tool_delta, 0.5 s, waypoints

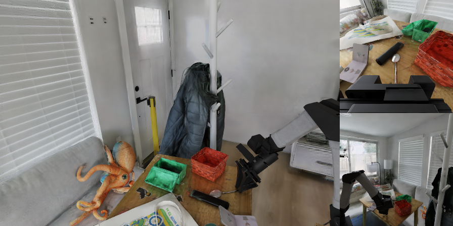R 252 610 658, -80 58 -14, -15 3 99, 25. Camera 623, -2 36 93, 100 6 0

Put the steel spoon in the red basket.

R499501504500501500501
